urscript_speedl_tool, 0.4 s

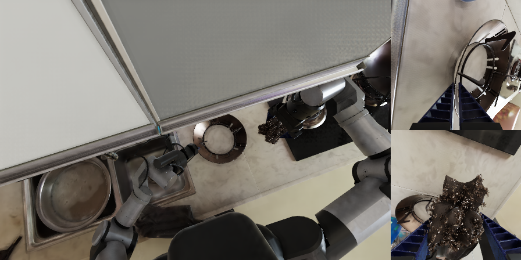R 324 774 247, -10 99 -7, 60 0 -80, 77. L 11 916 194, 48 73 49, 59 -68 44, 10. Camera 967, 0 95 30, 100 0 0

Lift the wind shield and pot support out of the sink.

speedl(in_tool([0.000, 0.000, 0.000, 0.00, 0.00, 0.00]), a=5) # right
rq_move(156) # right
speedl(in_tool([0.000, 0.002, 0.000, 0.00, 0.00, 0.00]), a=5) # left
rq_move(186) # left
